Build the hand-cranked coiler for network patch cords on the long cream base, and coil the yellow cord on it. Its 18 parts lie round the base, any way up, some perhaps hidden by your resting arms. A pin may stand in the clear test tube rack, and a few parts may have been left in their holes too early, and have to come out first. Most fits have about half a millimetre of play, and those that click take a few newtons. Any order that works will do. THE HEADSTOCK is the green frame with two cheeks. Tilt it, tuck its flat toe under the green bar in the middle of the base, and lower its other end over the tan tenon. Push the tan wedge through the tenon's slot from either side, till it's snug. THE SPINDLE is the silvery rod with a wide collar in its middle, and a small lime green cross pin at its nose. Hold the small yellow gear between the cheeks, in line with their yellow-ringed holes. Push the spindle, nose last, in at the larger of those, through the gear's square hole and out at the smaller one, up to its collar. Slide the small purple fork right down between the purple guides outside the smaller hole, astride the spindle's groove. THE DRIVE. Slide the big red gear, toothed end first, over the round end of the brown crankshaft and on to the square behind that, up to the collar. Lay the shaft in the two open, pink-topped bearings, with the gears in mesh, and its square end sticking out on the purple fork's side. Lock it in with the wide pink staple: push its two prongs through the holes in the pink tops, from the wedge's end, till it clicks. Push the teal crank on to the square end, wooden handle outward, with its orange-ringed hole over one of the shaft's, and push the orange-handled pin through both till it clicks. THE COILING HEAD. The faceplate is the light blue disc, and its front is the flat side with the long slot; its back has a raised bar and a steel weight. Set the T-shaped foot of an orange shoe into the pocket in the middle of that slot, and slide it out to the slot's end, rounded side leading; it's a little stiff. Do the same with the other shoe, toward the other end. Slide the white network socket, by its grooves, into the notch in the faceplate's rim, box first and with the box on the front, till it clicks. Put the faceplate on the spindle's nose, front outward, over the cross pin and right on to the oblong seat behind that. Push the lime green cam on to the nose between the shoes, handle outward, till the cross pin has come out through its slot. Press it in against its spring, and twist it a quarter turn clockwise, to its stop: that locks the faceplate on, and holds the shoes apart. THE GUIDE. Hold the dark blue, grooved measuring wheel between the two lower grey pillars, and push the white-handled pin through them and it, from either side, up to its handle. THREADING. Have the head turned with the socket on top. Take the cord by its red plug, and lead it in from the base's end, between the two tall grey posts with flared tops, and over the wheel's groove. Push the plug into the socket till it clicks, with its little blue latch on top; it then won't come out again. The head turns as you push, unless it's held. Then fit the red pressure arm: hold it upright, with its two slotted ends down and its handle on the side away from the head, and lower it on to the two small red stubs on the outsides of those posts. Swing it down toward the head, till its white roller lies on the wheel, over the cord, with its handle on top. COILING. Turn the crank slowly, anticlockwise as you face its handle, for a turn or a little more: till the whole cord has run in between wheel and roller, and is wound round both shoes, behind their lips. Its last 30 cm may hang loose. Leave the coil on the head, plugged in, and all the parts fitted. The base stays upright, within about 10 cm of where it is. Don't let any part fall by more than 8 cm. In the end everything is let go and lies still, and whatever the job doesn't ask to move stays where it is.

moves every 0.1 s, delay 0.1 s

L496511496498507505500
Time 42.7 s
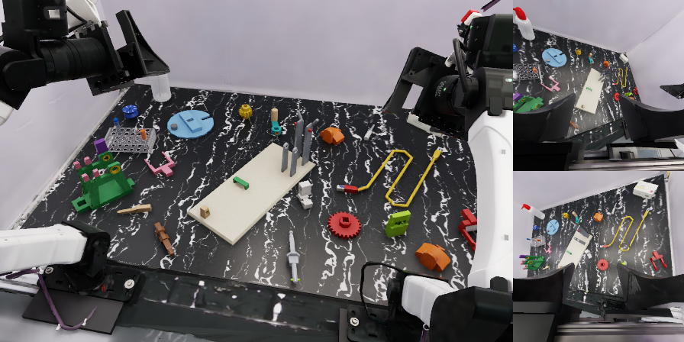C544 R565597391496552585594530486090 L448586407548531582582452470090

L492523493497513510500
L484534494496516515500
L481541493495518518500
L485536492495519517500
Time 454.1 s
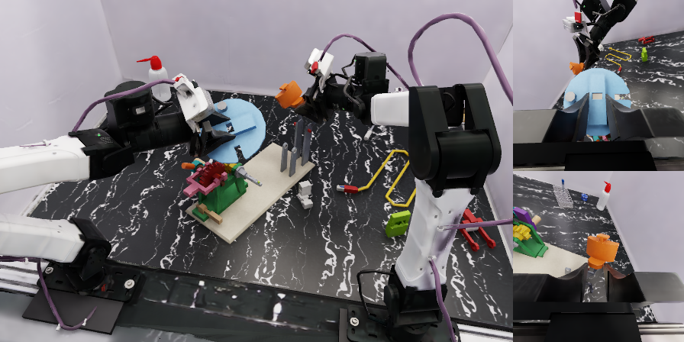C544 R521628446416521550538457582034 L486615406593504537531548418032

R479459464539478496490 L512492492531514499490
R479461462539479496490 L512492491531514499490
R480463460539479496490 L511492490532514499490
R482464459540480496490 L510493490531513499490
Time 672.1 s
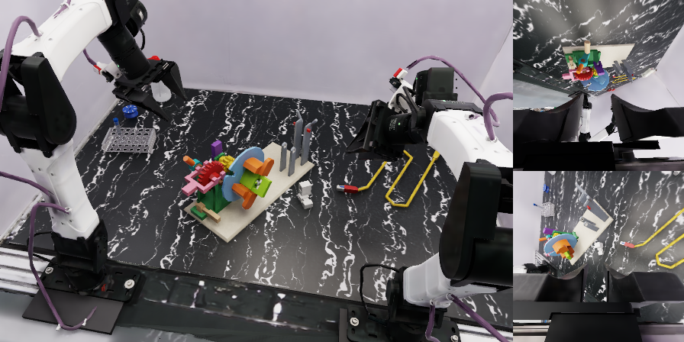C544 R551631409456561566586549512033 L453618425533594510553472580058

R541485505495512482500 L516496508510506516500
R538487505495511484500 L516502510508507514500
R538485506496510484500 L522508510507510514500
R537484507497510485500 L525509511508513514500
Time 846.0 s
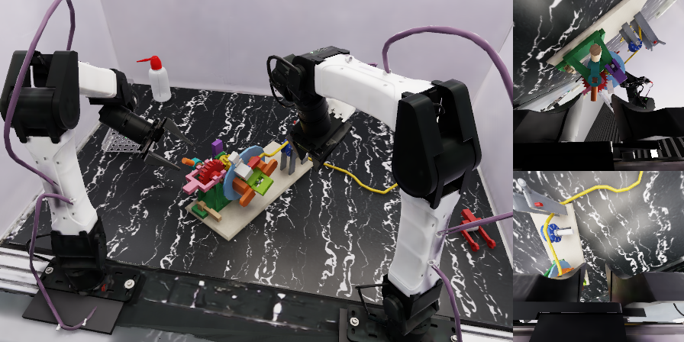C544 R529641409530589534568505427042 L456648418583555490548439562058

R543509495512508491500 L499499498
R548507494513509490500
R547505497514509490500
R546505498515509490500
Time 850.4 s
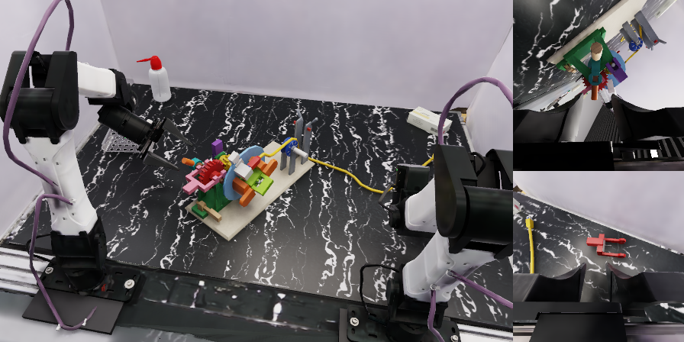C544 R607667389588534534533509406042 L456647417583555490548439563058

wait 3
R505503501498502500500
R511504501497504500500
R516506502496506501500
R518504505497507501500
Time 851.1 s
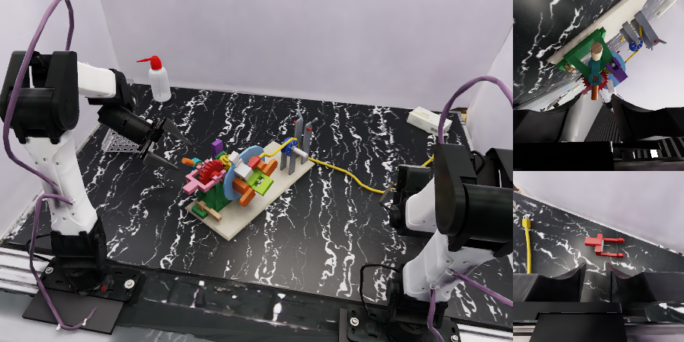C544 R609669387588536530530505405042 L456647417583555490548439563058

R516500510499505500500
R512500510499504500500
R511501509499503500500
R511500509500503500500
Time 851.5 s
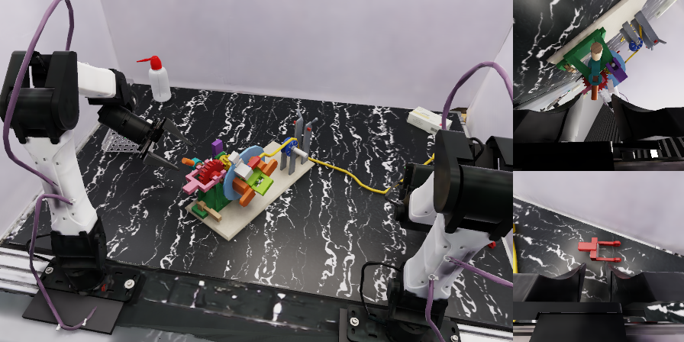C544 R613670387590537525525503403042 L456647417583555490548439563058

R512500509500504500500
R511500509500503500500
R509498510
R506498508
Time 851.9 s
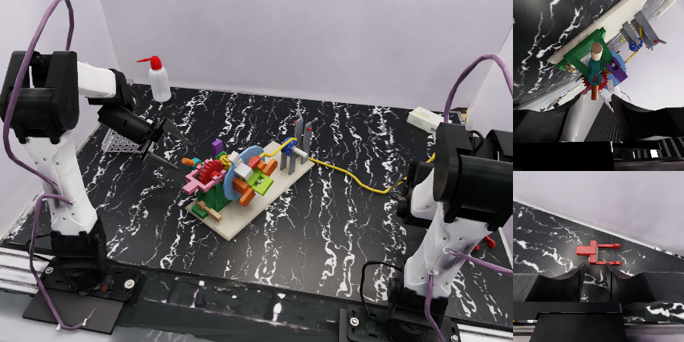C544 R615671388590538521522502402042 L456647417583555490548439563058

R504497508
R503497508
R503498508
R503498508
R503498507
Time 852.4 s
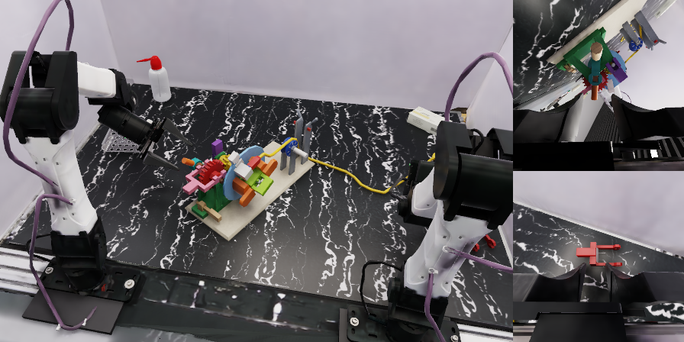C544 R616670389590538521521502402042 L456647417583555490548439563058

R502498504
R501499502
hold
hold
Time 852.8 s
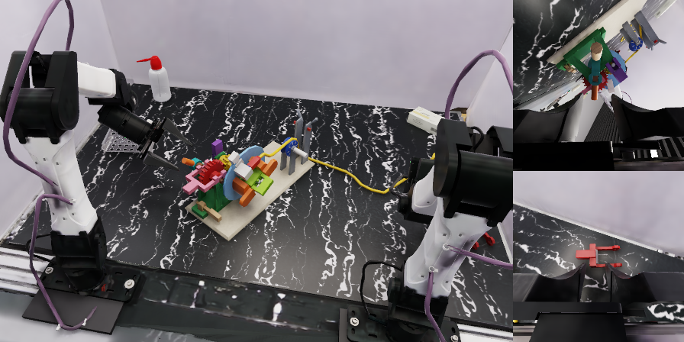C544 R616670390590538520521502402042 L456647417583555490548439563058

R500500501500500500460
R500500500500500500460
R500500500500500500472
R500500500500500500488
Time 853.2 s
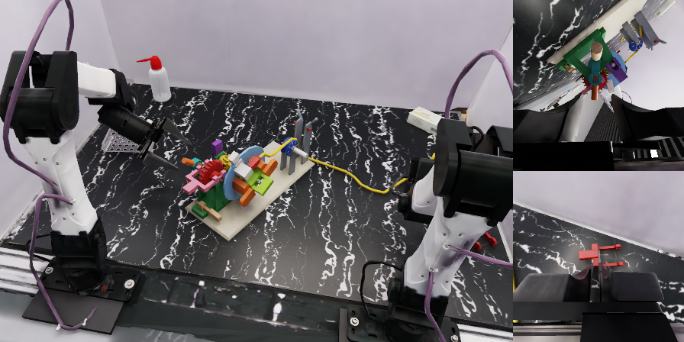C544 R616670390590537521521502402012 L456647417583555490548439563058

R500500500500500500488
R500500500500500500488
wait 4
R498490497497499502490 L487486492503502503500
R495480494494498504490 L475472483506503506500
R491475508499495507490 L470461486512504508500
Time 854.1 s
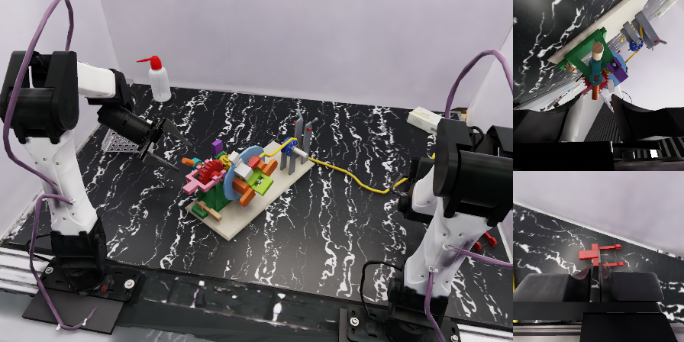C544 R616669390590539521522501402012 L453647416582557489550441563058

R488474521506492508490 L472452493519504509500
R487487524506491509490 L481457499520505508500
R484498524506490511490 L495471511517505506500
R483498526508490511490 L507483523514504504500
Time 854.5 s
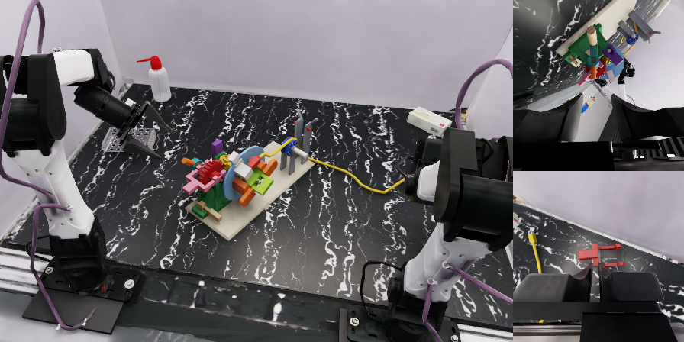C544 R614661397586543529529508405012 L446635416577564499555434552058

R483495532511490511490 L516488536514504503500
R485494528510491509490 L517492534512503502500
R483494529510491509490 L522495538511502501500
R481496530510490510490 L525497539509501500500
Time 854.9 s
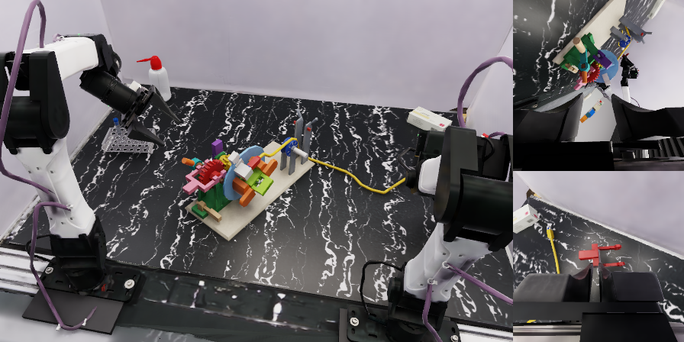C544 R612660404580546539534518408012 L450633423576565502558432544058

R478495534511489511490 L531497543509501500500
R480496530509490510490 L528497538509501500500
R478494531510490511490 L531497535509501499500
R476493533510489511490 L533496534509501498500
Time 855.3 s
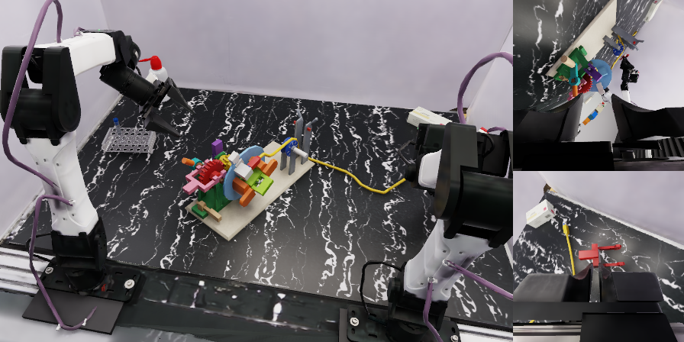C544 R608659411572549549540528413012 L457634432575566503559430540058

R474491536511488513490 L540495537509501497500
R478493528509490510490 L533495530508501497500
R476492527509489511490 L534494528508501496500
R474491528509489511490 L536493528508501496500
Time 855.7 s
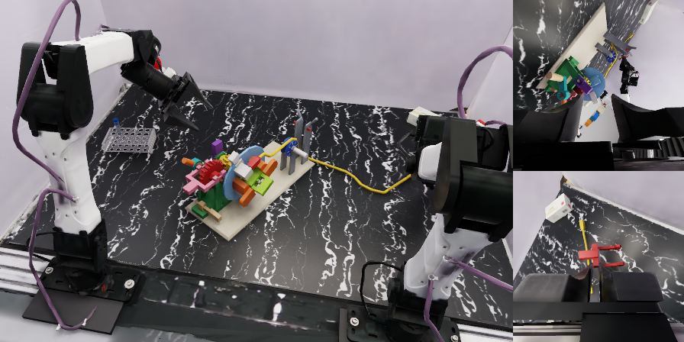C544 R603657420561552560545539420012 L468635439576564504559428536058

R471488533511487513490 L543492531509501495500
R475489528509490510490 L536492525508501496500
R474488526509489511490 L539492521508502495500
R472486527509488511490 L540491522508501495500
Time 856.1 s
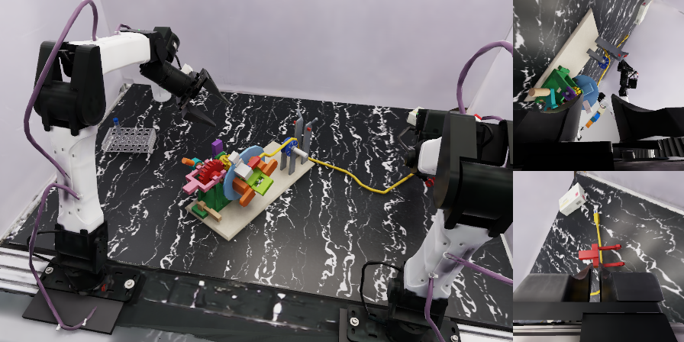C544 R597655426551553568548548427012 L477636444578562504558425534058

R468482531511487513490 L547490525509501494500
R473485525509489510490 L539491520508501495500
R471485524509489511490 L541491516507502494500
R470484524509488512490 L542490515507502493500
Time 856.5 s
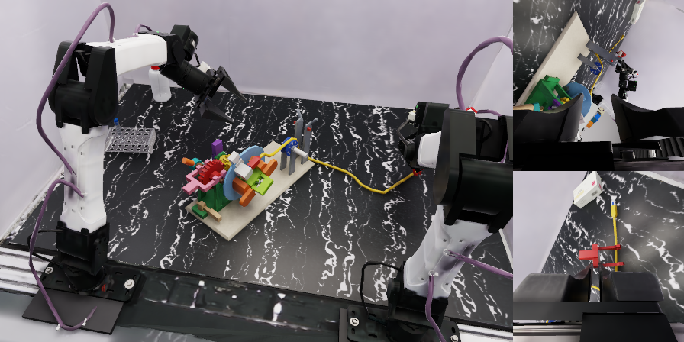C544 R592653432540552575550556434012 L487636447580560504556423531058

R466479529510486514490 L549489517507502492500
R460474531511483515490 L551490513507503493500
R456472531512481517490 L550491508506504493500
R460476524510484515490 L538490506506503494500
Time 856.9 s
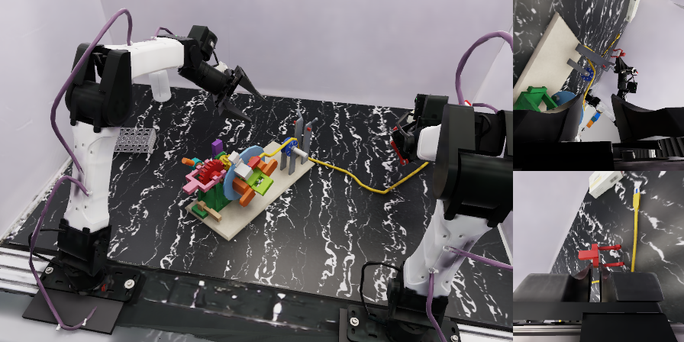C544 R584648440523550583550567445012 L501637449583556502554421529058

R459475523509483516490 L523490507506501495500
R456472523510481516490 L513490507505501497500
R462474519509484514490 L508489508505500497500
R458472517509482515490 L507490507505500497500
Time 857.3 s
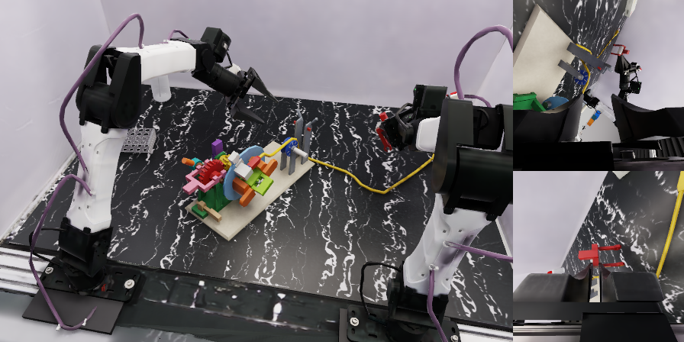C544 R575643446505547588547577456012 L505637449583555501553420528058

R455470515509480516490 L507491506505500498500
R462472514508483513490 L507492506505501498500
R458468512508481514490 L506492506505501498500
R455466510508479515490 L507492505505501498500
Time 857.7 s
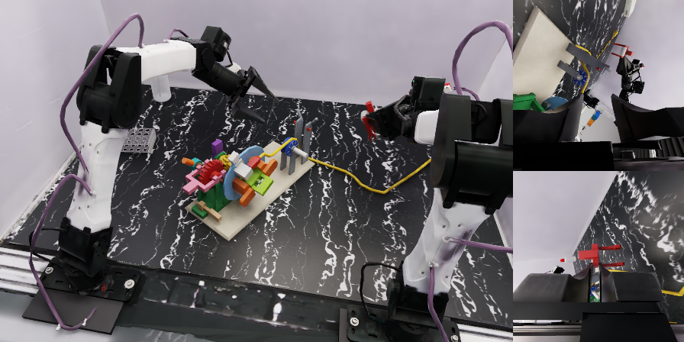C544 R567638449488543590543584466012 L505636450584555501552419528058

R451463507507475517490 L506493504504501498500
R449462503507473518490 L504495503503500498500
R450462496506472518490 L503497503
R451464492505471518490 L502499502
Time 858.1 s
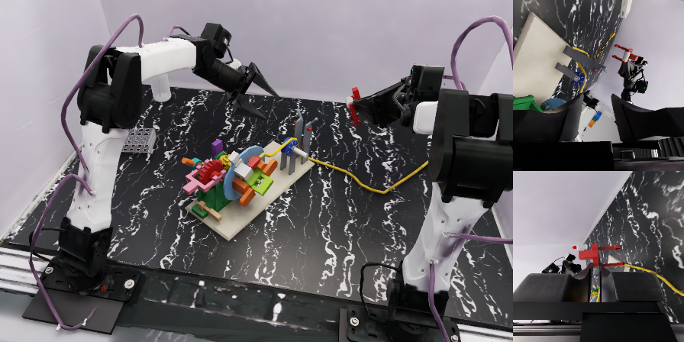C544 R557630452465535587535591478012 L506634451584553503551418525058

R452465490504470517490
R453465489504469517490
R454468487504469516490
R455470484504469516490
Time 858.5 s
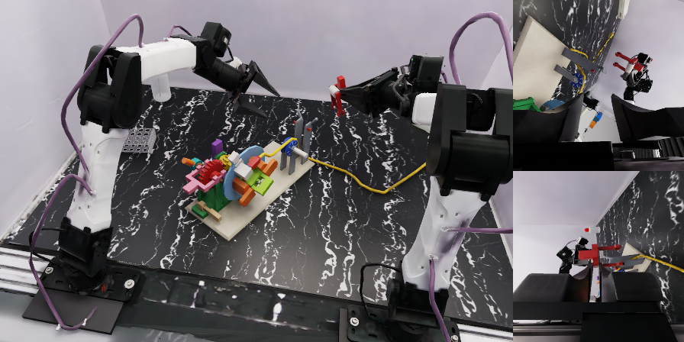C544 R548623451444527578527595487012 L506634452585553504550417524058

R457476482504468515490 L500501498
R459479480504468514490 L500501498
R463486477504467512490 L500502498
R467491473503467511490
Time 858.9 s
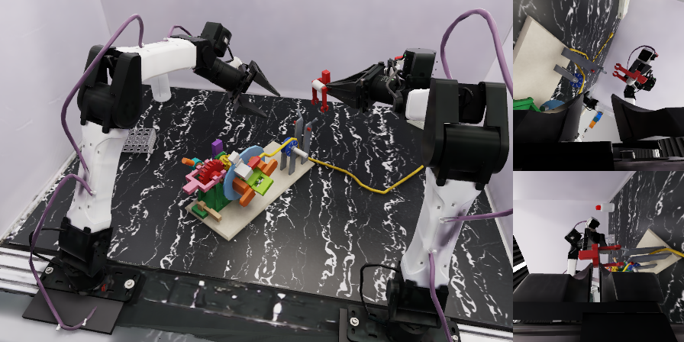C544 R538619449421515559515599494012 L506634451585553504550417524058

R472499474501468510490
R477505478500471508490
R483504482500478506490 L499502499
R488503489500485504490 L499502499
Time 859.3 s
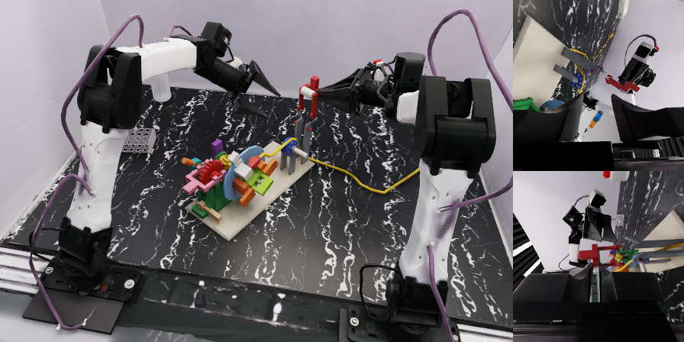C544 R532622445408508539507600496012 L506634451585553504550417524058

R492500494501491502490
R494500499501494501490
R494501501500495501490
R494503501500496501490
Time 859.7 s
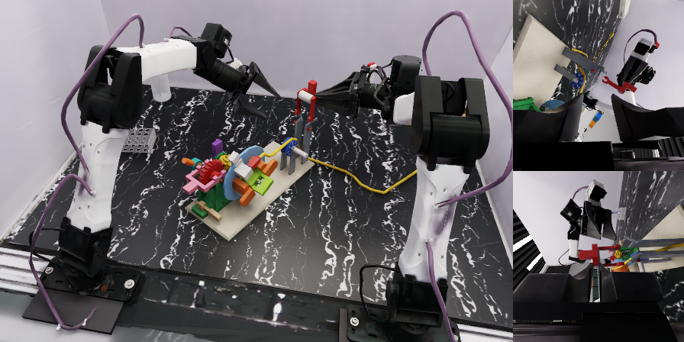C544 R532623445407507535506600497012 L506635451585553503551417525058

R494504501499496501490
R494503501499496501490
R494502502499497501490
R494500499500497501490
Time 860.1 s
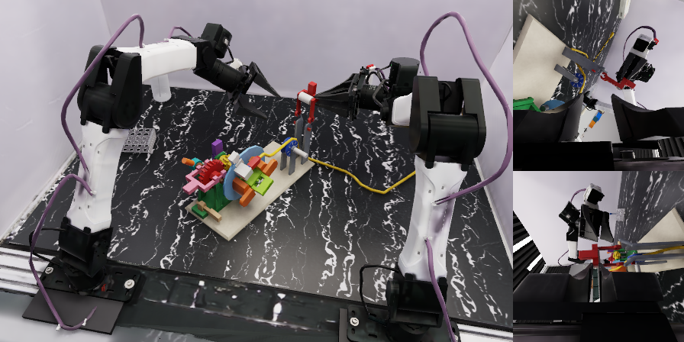C544 R532625447407507535506600496012 L506635451585553503551417525058

R494498497500497501490
R493497496500497501490
R493498496499496501490
R493498496499496501490
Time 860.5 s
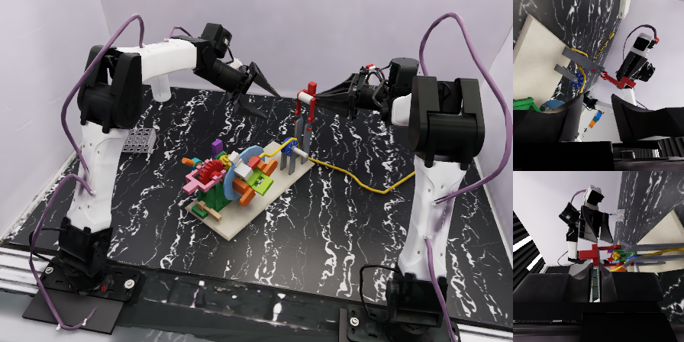C544 R532625448407507535506600497012 L506635451585553503551417525058

R493498496499497501490
R494498496499497501490
R496499497
R498499497
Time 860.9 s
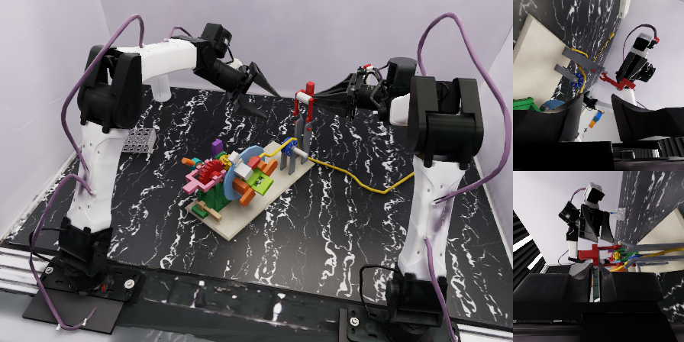C544 R531625447406506534505600496012 L506635451585553503551417525058

hold
hold
hold
hold
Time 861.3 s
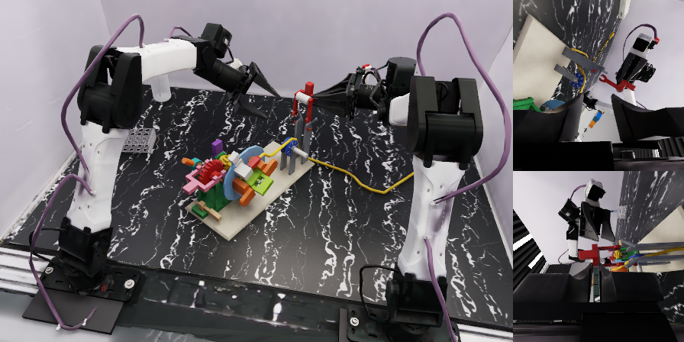C544 R531625447406506532505600496012 L506635451585553503551417525058

R502501501
R503501501
R504503502499501499490
R504506503
R505509504498501500490
R505509504
R505508504
R504503502
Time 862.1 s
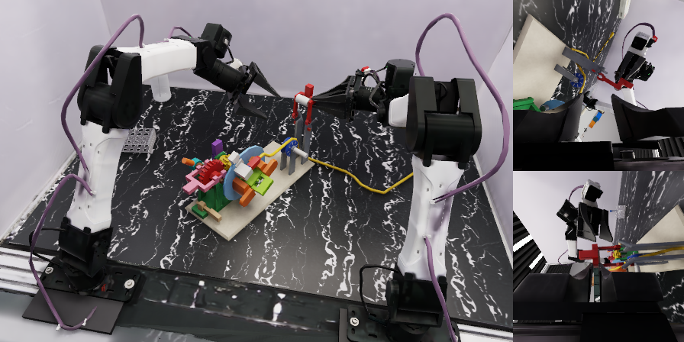C544 R531627447406506532505600495012 L506635451585553503551417525058

R504500502
R504499502
R504499501
R503499501
R502499501
R502499501
R502499501
R502500501
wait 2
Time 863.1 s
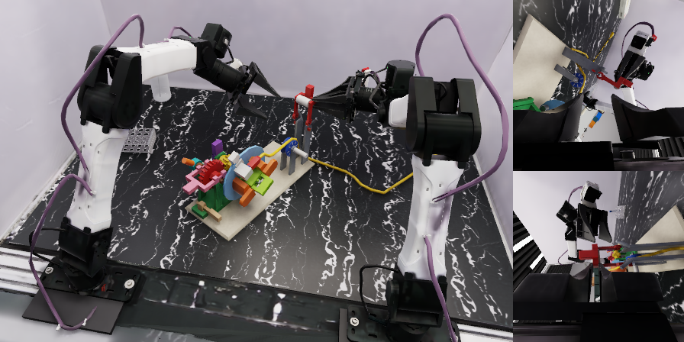C544 R531627447406506532505600495012 L506635451585553503551417525058

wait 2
R500503500499500500490
R500505501498500500490
R501508501
R501509501497500500490
R500510501497500500490
R500510501497501500490
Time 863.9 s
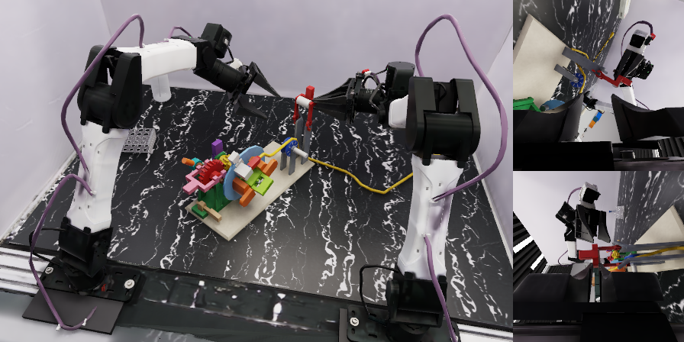C544 R532629448406507532505600493012 L506635451585553503551417525058

R500508501
R500507501
R499505500
R499505500
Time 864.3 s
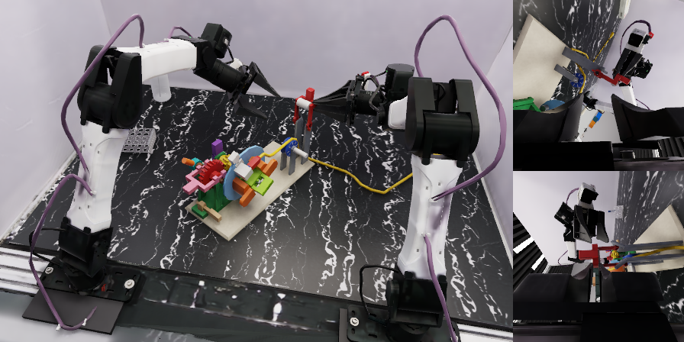C544 R532630448406507532505600492012 L506635451585553503551417525058

R500505500
R499505500
R499504500
R500505500
R500505500
R500504500
R500504500
R499504500
R499503499
R499502499
hold
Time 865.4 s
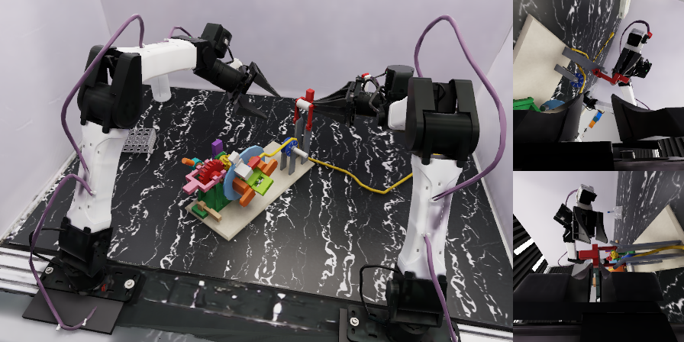C544 R532630448406507533505600491012 L506635451585553503551417525058

hold
R498501499
R497501499500499500490
R498504499502498499490
R499506499503498499490
R499509499503499498490
R499510499503499499490
R499507499503499499490
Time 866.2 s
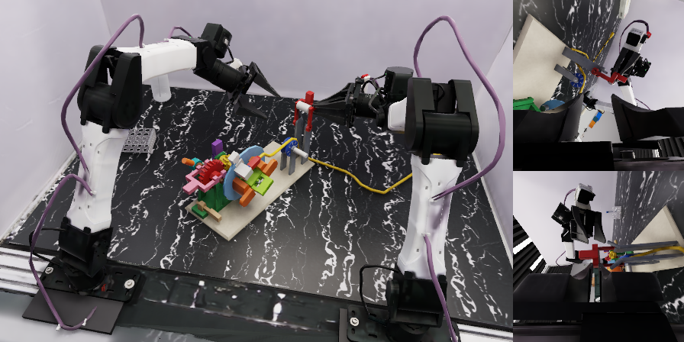C544 R532632448406508533506600493012 L506635451585553503551417525058

R499504499
R499503499
R499503499
R499503499
R499503499
R499503500
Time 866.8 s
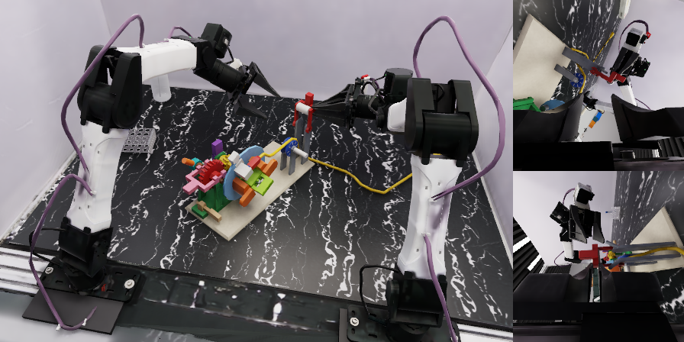C544 R532633448406508533506600495012 L506635451585553503551418525058

R499503500
R499503500
R499503500
R499503500
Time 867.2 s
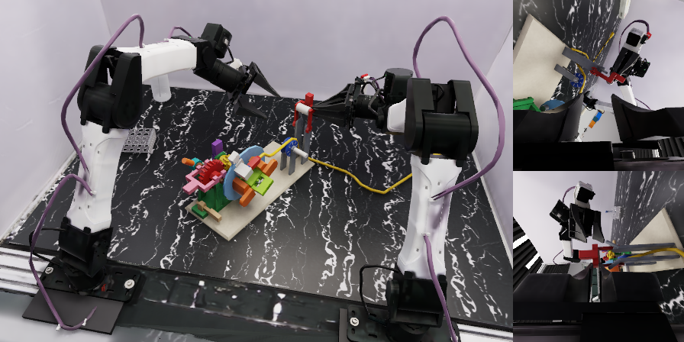C544 R532633447406507532507600497012 L506635451585553503551418525058

R499503501
R499503501
R497506497503501494490
R495510493507501488490
R494508491513501483490
R493507491516502480490
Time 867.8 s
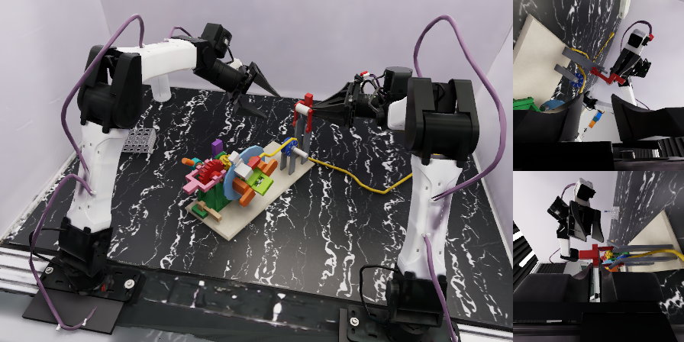C544 R531632447406509532511599503012 L506635451585553503551418525058

R493507491518502479490
R493507492519503479490
R493506493520503478490
R494506494520504478490
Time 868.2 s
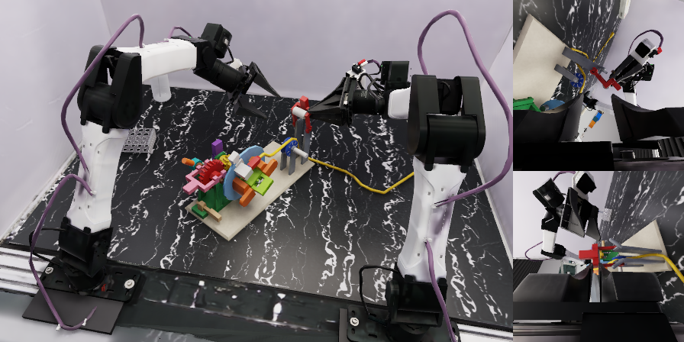C544 R528632443408518534527593525012 L506635451585553503551418525058

R494507494521505477490
R495507494522505477490
R495507495522505477490
R496506496521505478490
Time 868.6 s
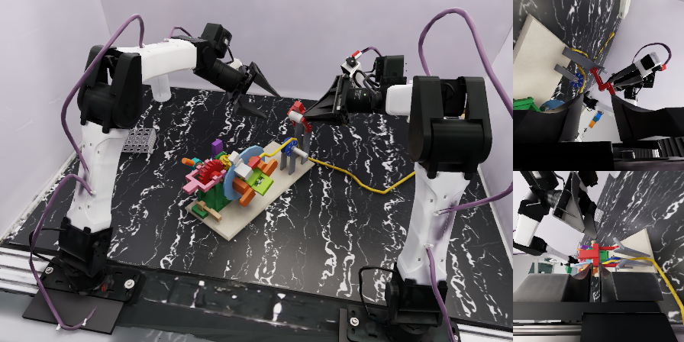C544 R526632441411525538541581542012 L506635451585553503551418525058

R497507497521506478490
R497506498521506478490
R497506498522506478490
R498506499522506479490
